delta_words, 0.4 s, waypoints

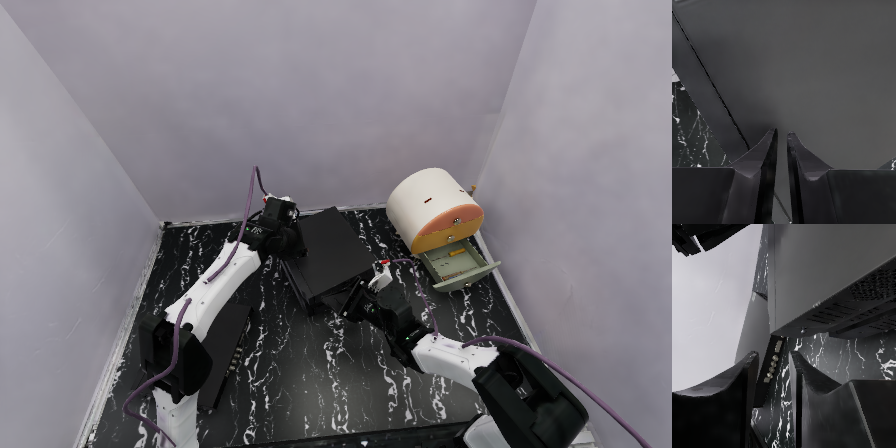R -35 720 376, -71 21 67, 45 87 21, 24. L -113 700 510, 21 76 62, 94 -32 8, 9. Camera 873, -2 76 65, 100 3 0

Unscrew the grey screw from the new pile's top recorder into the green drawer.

R left 5 down 31 near 2 tipnear 1 tipright 1 L right 5 down 23 tipnear 2 cw 1 close 1
